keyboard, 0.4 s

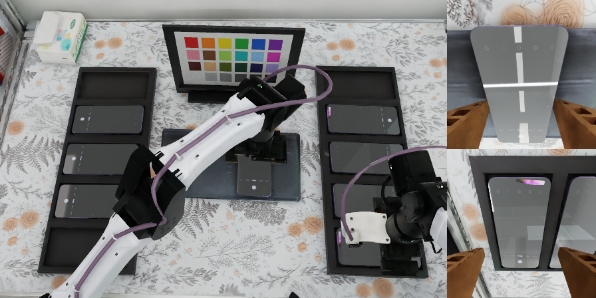R 296 797 171, 0 100 -1, 4 1 100, 88. L 53 835 364, -1 100 1, 100 1 -5, 75. Camera 863, -2 91 42, 100 2 0

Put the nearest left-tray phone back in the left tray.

L> a3 r22 i2 e1 l2 x12
